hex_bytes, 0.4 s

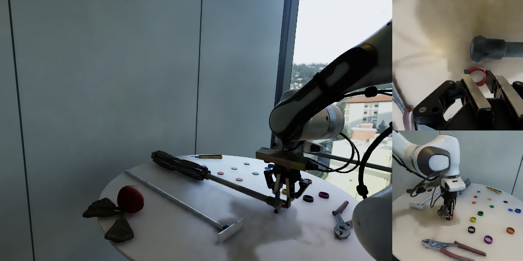R 286 325 636, 0 100 1, -70 -1 71, 33. Camera 347, 1 16 99, 100 -4 0

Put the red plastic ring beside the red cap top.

5B1BE868B7EB80189DFF1
